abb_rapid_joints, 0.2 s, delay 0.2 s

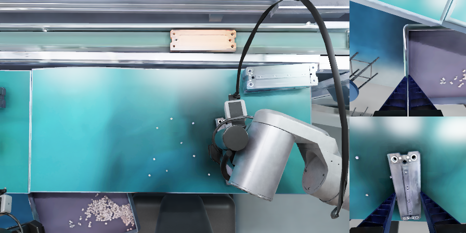R joints -40 -40 56 -111 -48 92 -28, 249 -133 16, 0 0 -100, 10 -100 0, 54. L joints 27 77 -36 -120 32 44 26, 37 380 -46, 0 1 -100, 28 -96 -1, 5. Camera 302 -1 704, 4 1 -100, 0 -100 -1
T_ROB_R: MoveAbsJ [-39.9,-40.2,56.1,-111.0,-47.9,91.9,-27.5], vmax, fine, tool0;
T_ROB_R: g_MoveTo 53.6;
T_ROB_L: MoveAbsJ [26.5,76.9,-35.7,-120.1,31.8,43.7,26.2], vmax, fine, tool0;
T_ROB_L: g_MoveTo 4.6;

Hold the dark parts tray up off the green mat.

T_ROB_R: MoveAbsJ [-42.1,-33.0,57.1,-107.7,-46.3,94.5,-14.7], vmax, fine, tool0;
T_ROB_R: g_MoveTo 53.1;
T_ROB_L: MoveAbsJ [20.2,67.6,-37.3,-125.3,28.4,58.3,21.5], vmax, fine, tool0;
T_ROB_L: g_MoveTo 0.0;
